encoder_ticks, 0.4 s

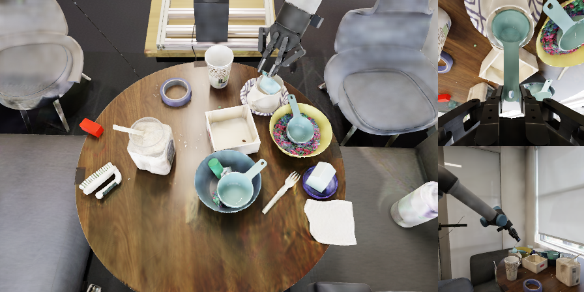R joints -166 -77 112 -150 -119 228, 574 159 204, 47 -38 -80, 64 77 1, 21. Camera 1110 33 815, -45 0 -89, -1 100 1
161,1167,3326,347,693,4638,21

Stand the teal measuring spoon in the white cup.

160,1221,3361,263,693,4637,0
